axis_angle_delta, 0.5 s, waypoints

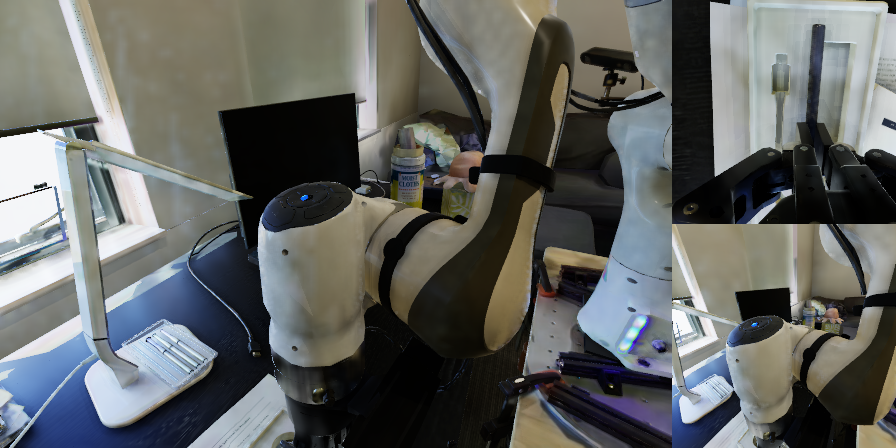R 317 443 44, -1 0 -100, 1 100 0, 8. Camera 165 633 482, 50 -76 -43, -85 -53 -4

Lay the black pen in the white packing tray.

position: 0.1 -0.1 0.2; rotation: 0.30 -0.92 -0.27 0.2; gripper: 0.0
